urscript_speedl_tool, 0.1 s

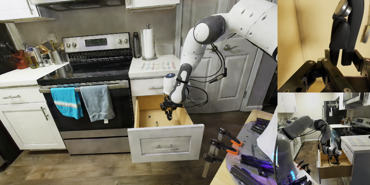R 194 635 896, 3 98 19, -100 2 4, 44. Camera 326, -3 44 90, 100 7 0

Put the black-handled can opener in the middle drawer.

speedl(in_tool([0.032, 0.002, 0.177, 0.00, 0.00, 0.00]), a=5)
rq_move(243)
